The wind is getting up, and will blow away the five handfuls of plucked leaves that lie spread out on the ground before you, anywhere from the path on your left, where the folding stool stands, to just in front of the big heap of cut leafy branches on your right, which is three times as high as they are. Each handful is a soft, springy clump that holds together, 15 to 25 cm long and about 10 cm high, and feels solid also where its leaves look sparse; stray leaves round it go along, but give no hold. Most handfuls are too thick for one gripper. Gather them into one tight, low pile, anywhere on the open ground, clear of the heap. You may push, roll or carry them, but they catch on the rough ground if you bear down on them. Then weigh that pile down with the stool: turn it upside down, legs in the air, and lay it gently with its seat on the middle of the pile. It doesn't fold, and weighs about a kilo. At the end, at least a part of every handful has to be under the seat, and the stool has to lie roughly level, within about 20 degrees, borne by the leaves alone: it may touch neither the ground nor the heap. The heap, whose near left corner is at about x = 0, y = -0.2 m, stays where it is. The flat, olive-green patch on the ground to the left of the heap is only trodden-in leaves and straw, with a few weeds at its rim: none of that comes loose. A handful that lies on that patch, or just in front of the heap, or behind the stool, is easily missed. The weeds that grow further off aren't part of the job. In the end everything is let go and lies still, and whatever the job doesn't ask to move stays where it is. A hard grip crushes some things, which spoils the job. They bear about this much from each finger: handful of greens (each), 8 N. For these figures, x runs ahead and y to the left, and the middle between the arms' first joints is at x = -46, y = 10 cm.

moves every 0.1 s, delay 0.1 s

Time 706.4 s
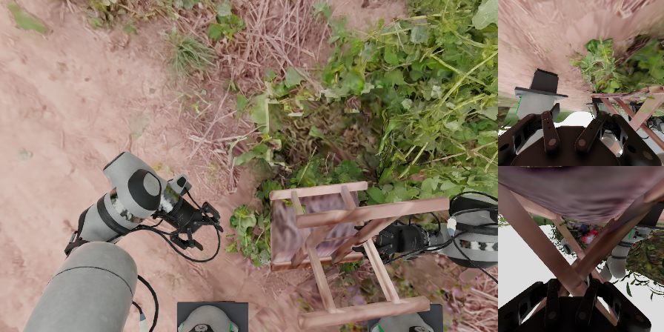C588 R566692206402480504494511401055e630589189 L470709200556553437575499566076e454576177

R499508500
R500508501
R500508501
R501506498500500499535
R503504496500500500535
R504504495500500500535
R505502493499500501528
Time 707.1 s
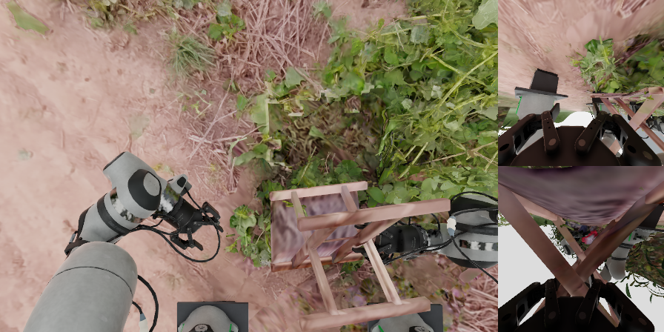C588 R566693206402481504493513401068e630589189 L470709200556553437575499566076e454576177

R506501492497499501515
R508498491497499502500
R508496492496499503500
R508494493496499503500
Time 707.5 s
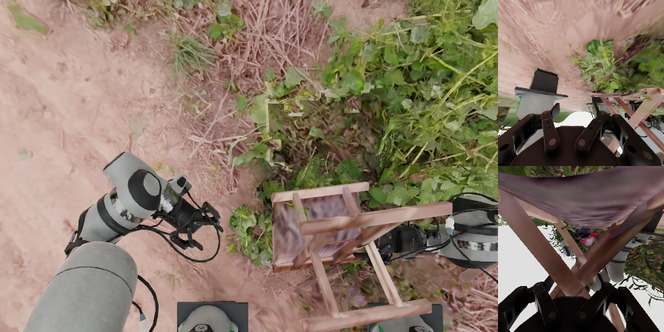C588 R566695205402482505493515401090e630590190 L470709200556553437575499566076e454576177

R507493493496499503500
R507493493496498503500
R506492493496498503500
R506492493496498503500
R506492493496498503500
R506492493496498503500
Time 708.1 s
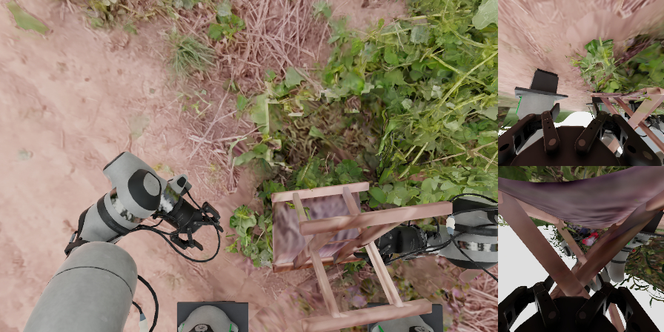C588 R566695205402481505492514401090e631590190 L470709200556553437575499566076e454576177

R505494495497498502500
R503496497
R501498498
hold
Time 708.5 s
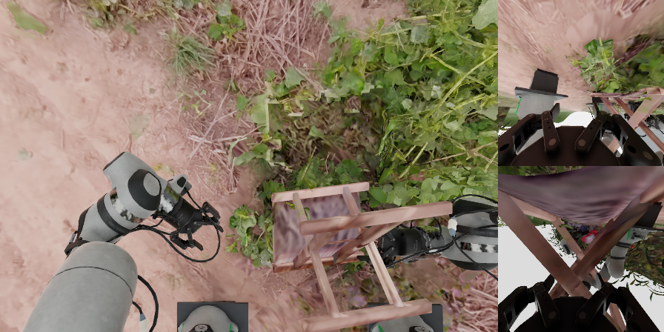C588 R568694204402479504493511401090e632591190 L470709200556553437575499566076e454576177

hold
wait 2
R511501499
R523502499
R534503500
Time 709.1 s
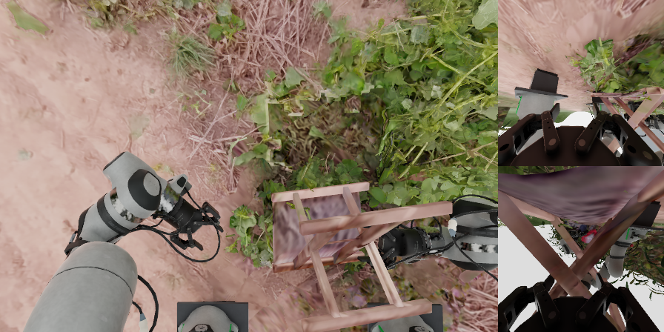C588 R569694203402479504494511401090e632591190 L470709200556553437575499566076e454576177

R542504503
R544504504
R541504504
R535504503
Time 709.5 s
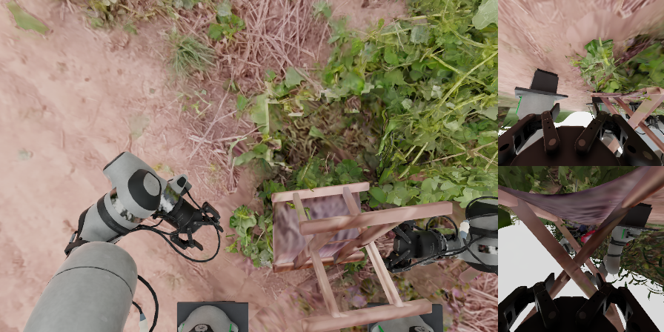C588 R580693202402480504494511401090e636591188 L470709200556553437575499566076e454576177

R523504503
R518503503
R515502502
R514501502
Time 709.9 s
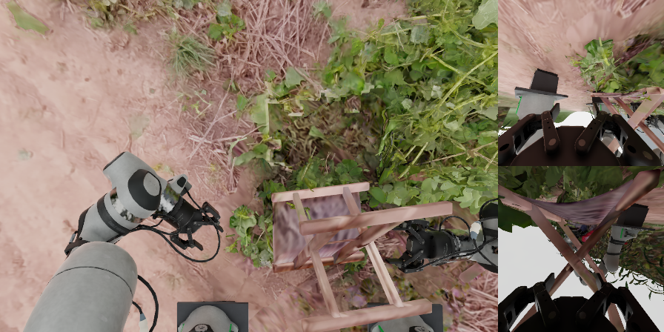C588 R587694202402480505493511401090e640592187 L470709200556553437575499566076e454576177

R514501503
R514502503
R514502503
R513502503
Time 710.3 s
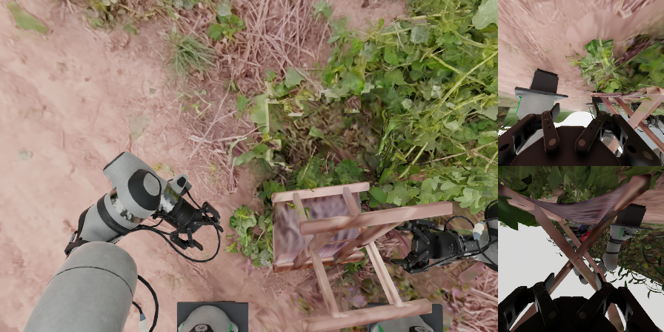C588 R591693202402480504494511401090e641592187 L470709200556553437575499566076e454576177

R513502503
R510502503
R507502503
R505503503
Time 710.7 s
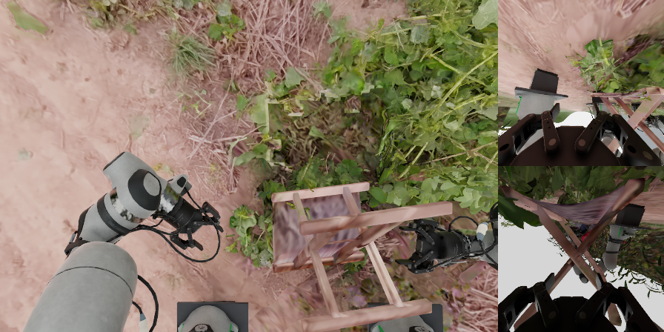C588 R593693202402480504494511401090e643592187 L470709200556553437575499566076e454576177

R504503503
R503503502
R502502502
hold
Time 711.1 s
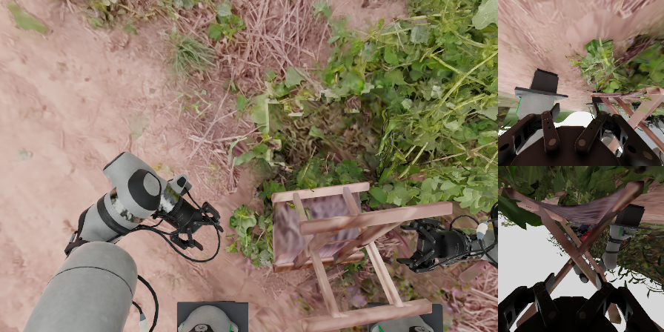C588 R594693202402480504494511401090e643593187 L470709200556553437575499566076e454576177

hold
hold
hold
hold
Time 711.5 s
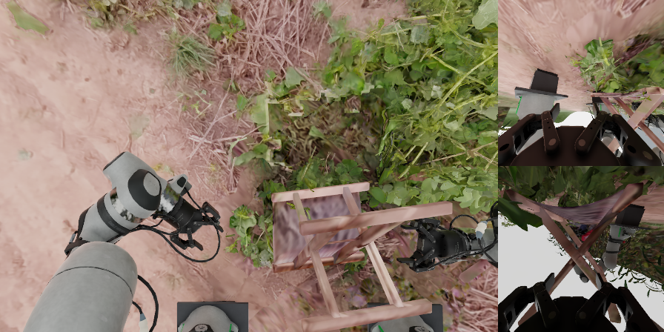C588 R595694202402479504494511401090e643594188 L470709200556553437575499566076e454576177

hold
hold
hold
hold
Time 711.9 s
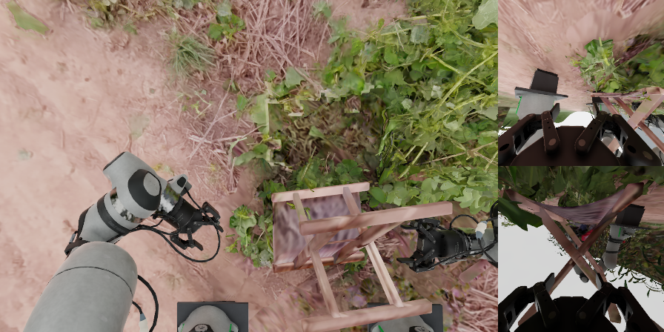C588 R595694202402479504494511401090e643594188 L470709200556553437575499566076e454576177

hold
hold
hold
hold
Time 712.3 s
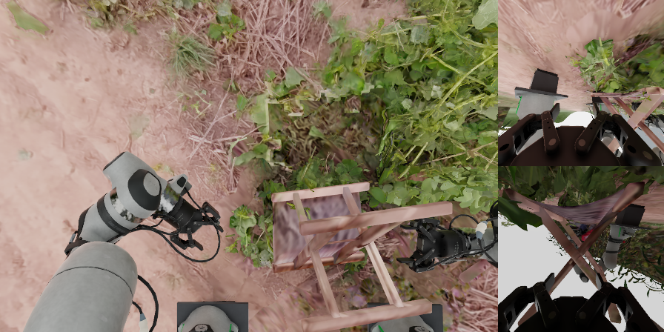C588 R595694202402479504494511401090e644594187 L470709200556553437575499566076e454576177

hold
hold
hold
hold
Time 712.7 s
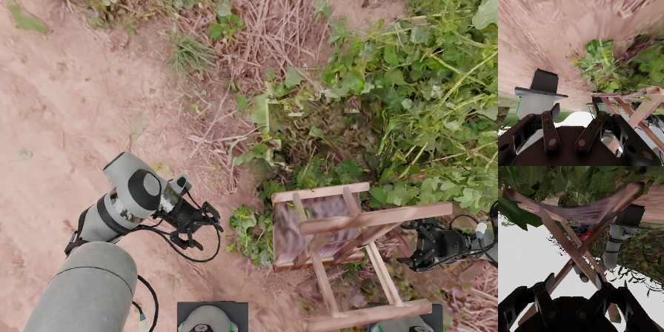C588 R595694202402479504494511401090e644594187 L470709200556553437575499566076e454576177

done
